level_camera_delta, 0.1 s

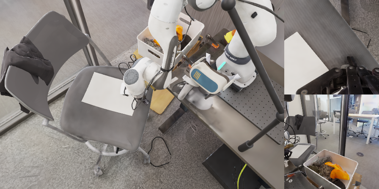R 12 1106 525, 17 98 14, 63 1 -78, 0. Camera 1218, 0 89 45, 100 0 0

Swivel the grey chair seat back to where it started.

R489508467501502501499
